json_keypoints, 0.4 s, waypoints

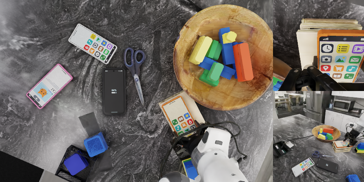R 410 5 75, 25 21 -94, -67 74 -1, 76. Camera 499 204 972, -1 -1 -100, 25 -97 0
{"arm": {"points": [380.2, -20.3, 188.6, 442.6, -30.4, 75.8, 378.1, 40.9, 74.7]}}

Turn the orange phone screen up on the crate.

{"arm": {"points": [386.3, -17.9, 186.7, 435.0, -11.1, 73.8, 397.6, 30.4, 73.9]}}
